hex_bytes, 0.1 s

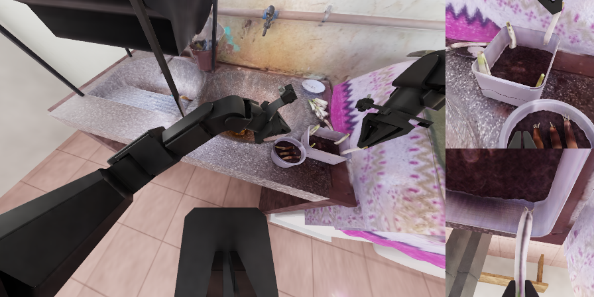R 379 281 177, -26 86 -44, 96 16 -24, 6. L 183 283 224, 93 38 -2, -2 0 -100, 1. Base. Camera 398, 0 87 50, 100 0 0

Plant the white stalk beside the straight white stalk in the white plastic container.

800800800800800800F99800800800800800800F86800800800
